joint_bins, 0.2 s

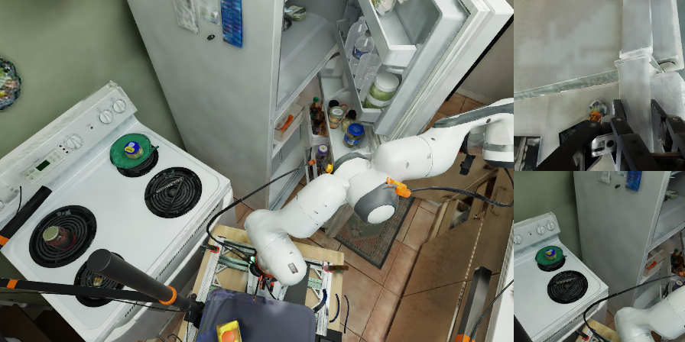R joints -44 39 -28 -58 61 59 -125, 479 -412 333, 34 72 -61, -92 39 -5, 29. Camera -249 -5 1138, 50 12 -86, 24 -97 0

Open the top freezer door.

128 127 128 127 128 128 127 1
